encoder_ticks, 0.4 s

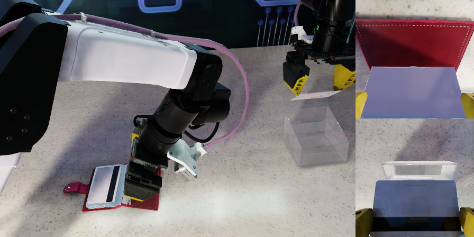R joints -1 115 104 -87 0 -3, 350 -309 134, -14 1 -99, 5 -100 -1, 84. L joints -54 127 100 -86 -19 35, 235 71 60, 4 52 -86, -100 7 0, 91. Camera -125 -4 495, 75 -3 -66, -7 -100 -4
2038,3353,3230,1062,2048,2009,84,1429,3498,3180,1065,1836,2443,91

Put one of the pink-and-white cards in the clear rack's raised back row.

2038,3355,3225,1046,2054,2010,81,1430,3500,3183,1051,1829,2445,88
